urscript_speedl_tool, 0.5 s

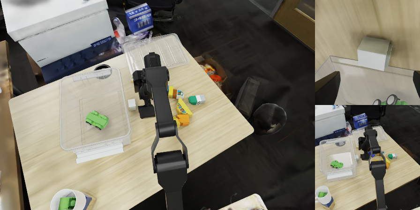R -82 664 380, -43 89 17, 19 28 -94, 67. Camera 749, 0 88 47, 100 0 0

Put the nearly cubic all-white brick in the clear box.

speedl(in_tool([-0.001, 0.002, 0.026, -0.01, -0.01, 0.01]), a=5)
rq_move(57)
